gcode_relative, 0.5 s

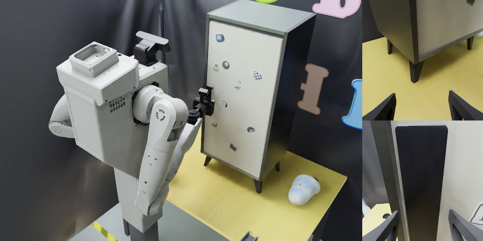R 450 -85 510, 96 26 -8, 26 -97 -1, 57. L 332 43 203, 79 -56 -24, -58 -82 0, 59. Camera -845 -986 1461, 63 53 -56, 64 -77 0

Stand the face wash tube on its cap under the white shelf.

T1 G91 G1 X-62.7 Y-18.3 Z4.5 A0.0 B-0.1 C0.0 S57.9
T2 G91 G1 X0.0 Y0.0 Z0.0 A0.0 B0.0 C0.0 S60.2
